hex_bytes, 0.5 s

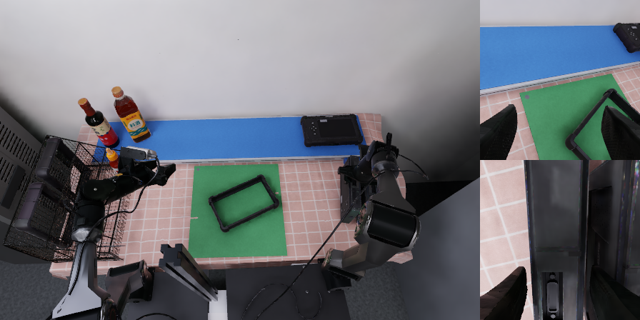R 364 852 423, 2 99 10, 98 0 -18, 47. L -237 696 399, 46 57 67, 89 -29 -36, 65. Camera 965, -2 86 51, 100 2 0

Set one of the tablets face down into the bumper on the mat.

8048017F980E7F181CFFF80080080080080080057E
